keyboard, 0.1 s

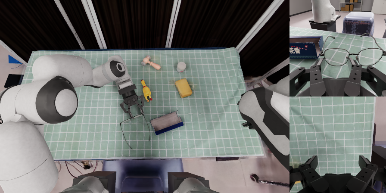R 425 657 178, 0 100 0, -1 0 -100, 85. L -42 837 227, 37 40 -84, -92 3 -39, 48. Camera 880, 0 93 37, 100 0 0

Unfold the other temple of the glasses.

R> x1 L> f2 x40
